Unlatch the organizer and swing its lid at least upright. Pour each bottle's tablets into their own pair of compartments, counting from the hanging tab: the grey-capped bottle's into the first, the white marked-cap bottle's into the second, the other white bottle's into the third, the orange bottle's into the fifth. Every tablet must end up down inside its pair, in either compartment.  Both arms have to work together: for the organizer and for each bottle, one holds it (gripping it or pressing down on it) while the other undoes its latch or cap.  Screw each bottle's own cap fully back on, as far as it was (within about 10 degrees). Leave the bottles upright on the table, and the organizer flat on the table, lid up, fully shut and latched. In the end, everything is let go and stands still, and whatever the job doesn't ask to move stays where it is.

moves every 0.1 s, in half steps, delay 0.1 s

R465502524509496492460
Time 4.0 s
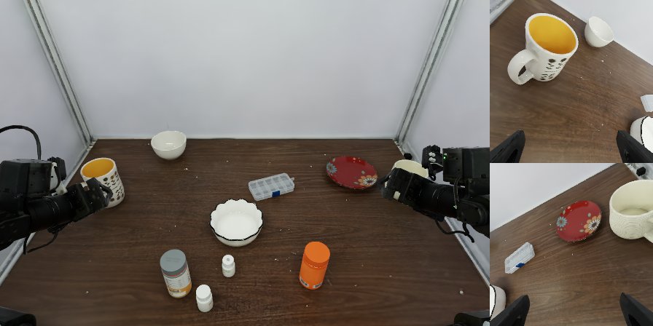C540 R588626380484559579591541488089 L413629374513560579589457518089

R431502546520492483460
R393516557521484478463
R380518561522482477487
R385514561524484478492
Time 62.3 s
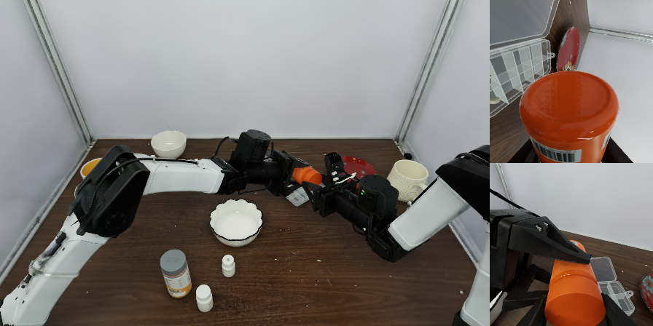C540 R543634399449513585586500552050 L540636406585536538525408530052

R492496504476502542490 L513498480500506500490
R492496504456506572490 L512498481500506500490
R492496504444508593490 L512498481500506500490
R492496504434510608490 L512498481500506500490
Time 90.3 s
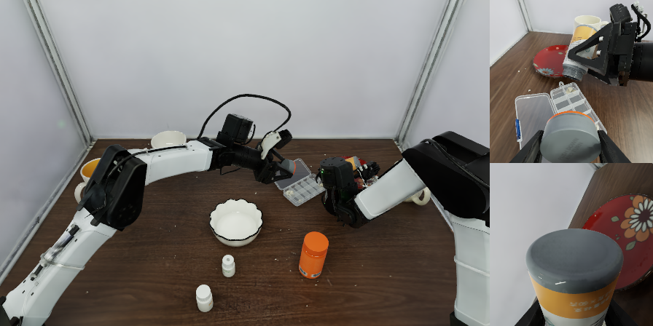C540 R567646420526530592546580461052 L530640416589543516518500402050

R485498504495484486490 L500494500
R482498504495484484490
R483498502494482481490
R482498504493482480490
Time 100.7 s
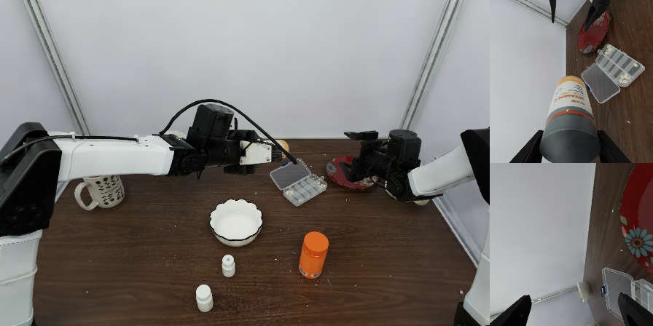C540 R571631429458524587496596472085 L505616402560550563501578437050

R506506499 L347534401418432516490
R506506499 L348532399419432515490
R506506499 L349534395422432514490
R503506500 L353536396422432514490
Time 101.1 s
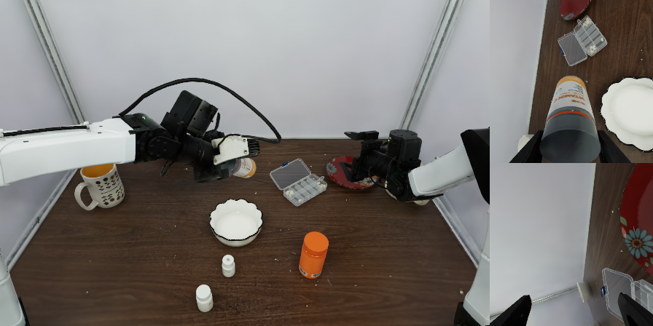C540 R571631429458524587496596472085 L486615388541573554517553417050

R501506498 L354534399423432513490
R501506498 L356536403426430512490
R501504498 L358534407427430511490
R501504498 L364542414433432510490
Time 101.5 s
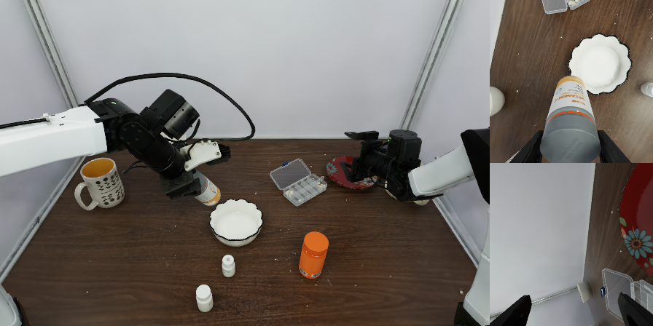C540 R571632429458525587496596471085 L467618374524589538538527412050

L370552416436434509490
L400596433437446521490
L428630449435458531490
L461610469450472527490
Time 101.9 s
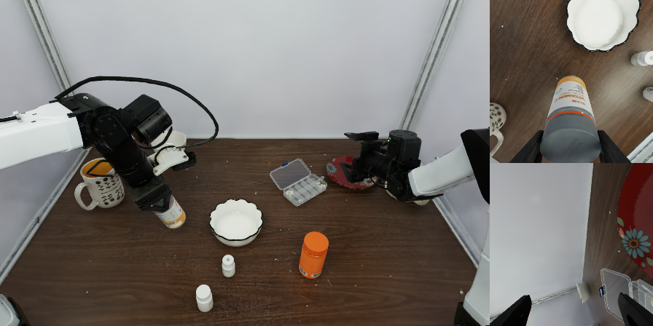C540 R571632429458525587496595471085 L452625366513597519558508419050

L477584478463480520490
L479546482478486513490
L482520487487488508490
L484518488488488509490
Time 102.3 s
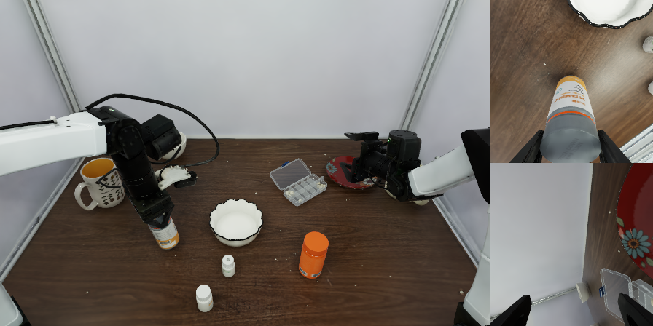C540 R571632429458525587496596471085 L452633365507599509561503421050

L483518490488488509490
L483524490487490510490
L486530492487494510490
L492534494487496510490
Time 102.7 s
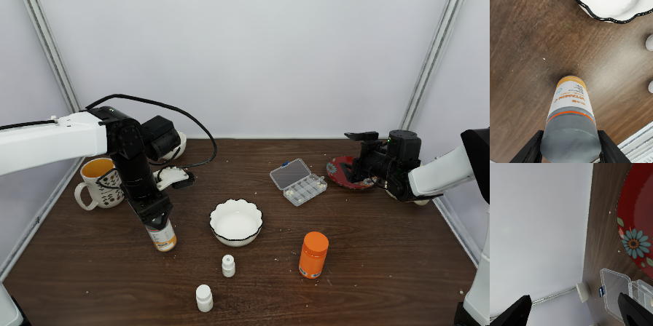C540 R571632429458525587496596471085 L450635364504600505564501423050

L496532495488500509490
L496532495488500509490
L498530496491500508490
L498522496492500507490
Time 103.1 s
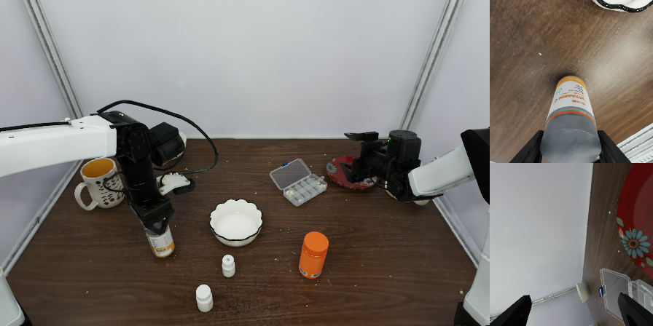C540 R571632429458525587497595471085 L449638364501600501565500424050

L498516496495500504490
L498510499
L498508499
L497508498498500503526
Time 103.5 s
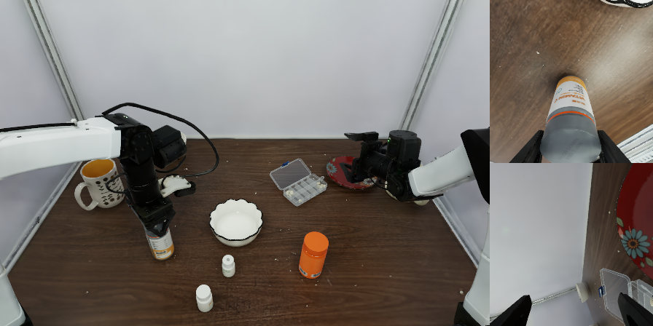C540 R571632429458525587497595471085 L449639363500600500565500424050

L498508499498502503526
L500508497498502503524
L500508497
L498504499
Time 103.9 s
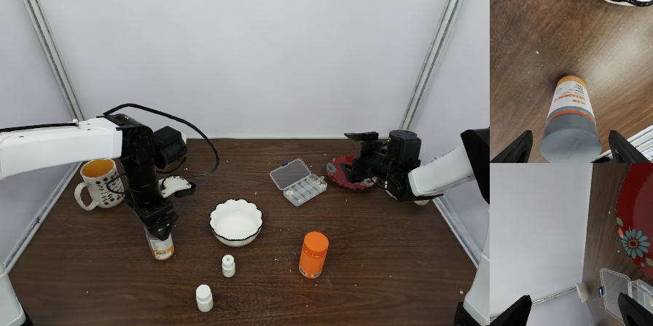C540 R571632429458525587497595471085 L449640363499600499565500424074

hold
hold
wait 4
R465492484510494503477 L498470499509500494500
R428486469521486506477 L498442499518500486500
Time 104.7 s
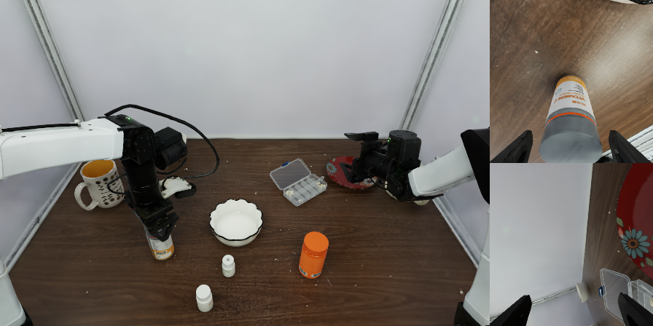C540 R571632429458525587497596471082 L449640363499600498565499424074

R408492459520482507485 L502412501528502479500
R397492458520480507500 L505386506537504470500
R423496470514486508500 L545416496534544478500
R448506479508492506500 L582458484527582490500
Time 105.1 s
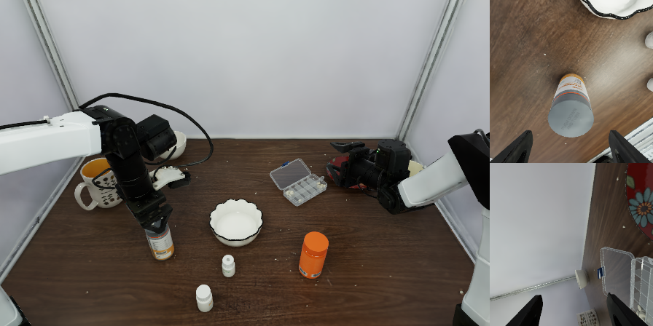C540 R557632422449518584498597478063 L449628363509599511564503423074

R472504491504496505500 L618500475522618504500
R484500498504498505500 L635516476521636508500
R490500500 L636518484522642507475
R492504501 L635516486524644505475
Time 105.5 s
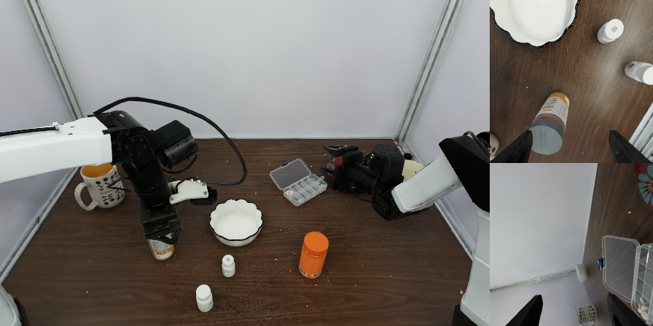C540 R555632420448516584498598480063 L463631356510599509517507402070

R493506500 L638512485525646503483
R493508500 L642512483525648503500
R493508500 L613528489515620506500
R493504500 L582544494508592509500
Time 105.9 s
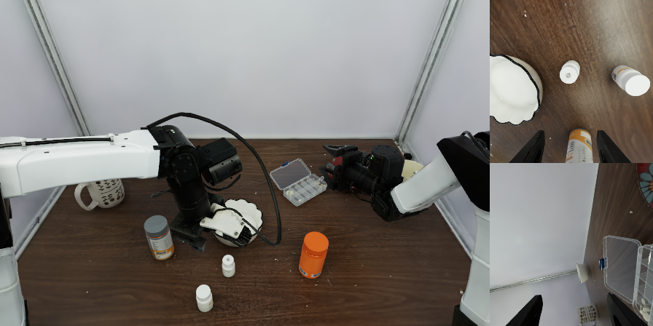C540 R554633421447515584497598480063 L485637351511599506444512418050

R496500499 L547542500504560508500
L533532502502542507500
L527508507504526498500
L525490506506516495500
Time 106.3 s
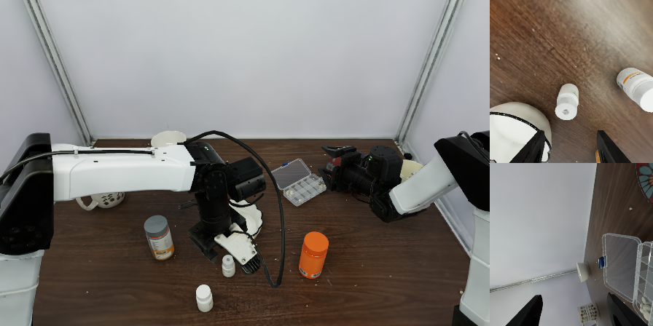C540 R554633420447515583496598480063 L489646351505600503425506434050

L519486504505510494500
L519486504505506494500
L519486504505506494500
L519486504505504494500
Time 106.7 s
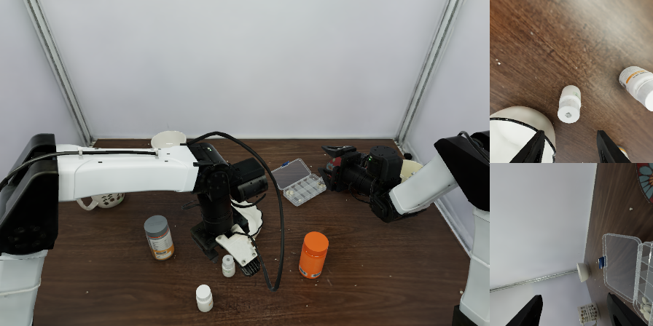C540 R554633420447515583496598480063 L489646351506600503424506436050

L516486505504504495500
L510492503
L505498504
L500504500
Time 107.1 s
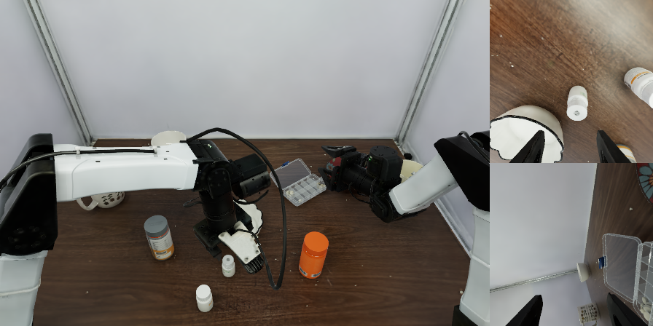C540 R554633420447515583496598480063 L491643351508600505423509437050

L498504499
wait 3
L498520496496500505500
L498536493496500509500
L496552492492500514500
L496558492491500516500
L496538495493500510500
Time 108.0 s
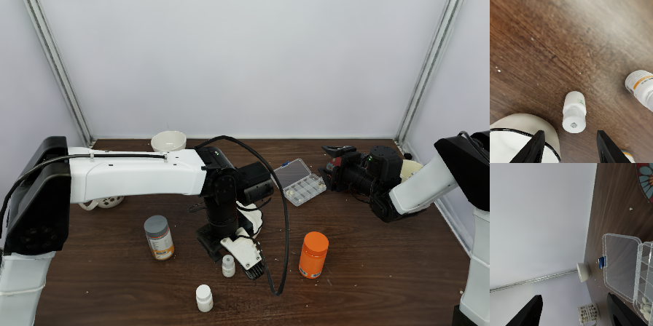C540 R554633420447515583496598480063 L491651350502600501422502438050

L500516497
L501496498
L501490498
L501490498
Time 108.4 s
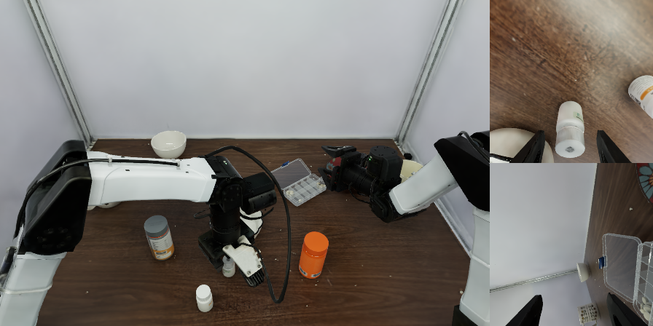C540 R554633420447515583496598480063 L491654350499600500422499438050

L501490498
L501490498
L501492498
L501492498500500500460
L501494498500500500460
L501494498500500500464
L497498498500500500476
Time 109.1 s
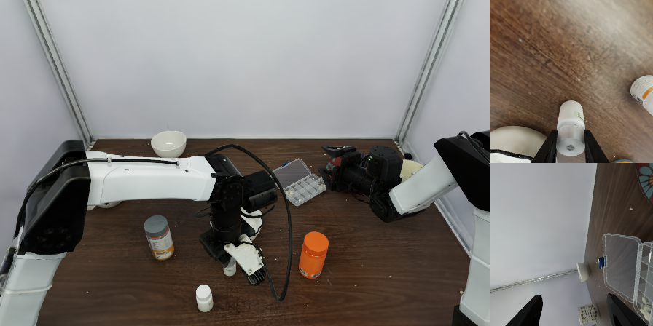C540 R554633420447515583496598480063 L492653351500600501422501438024

L495500496500500500476
L495500496500500500476
L500470500503500492490
L504440501506500485490
L508408516512500474490
L511386528516498465490
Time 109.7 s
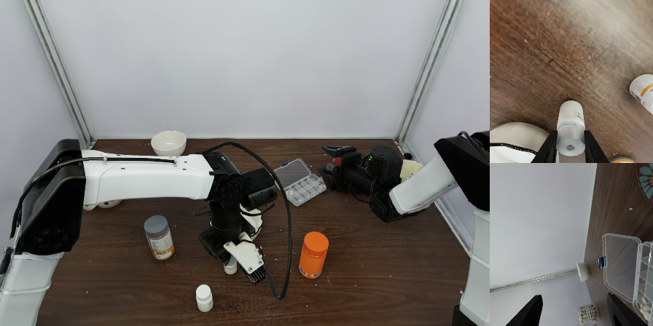C540 R554633420447515583496598480063 L492650351503600502422504438024

L512384561520498460490
L512390588522498457490
L517398622526498452490
L527396637531498445490
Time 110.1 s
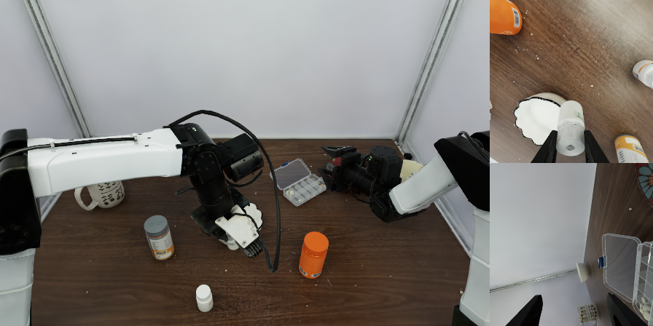C540 R554633420447515583496598480063 L492632359522597512426524438024

L544388642538502439490
L555380643543504432490
L566378649548504429490
L570378654553502425490
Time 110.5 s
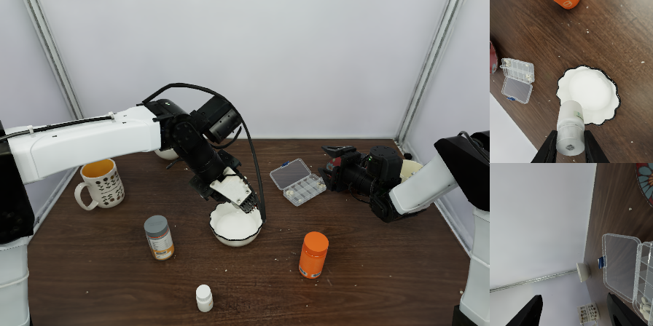C540 R554633420447515583496598480063 L495622379543587525436549441024

L578388653556502422490
L582400651558500421490
L588434640556500425490
L591462635552498427490
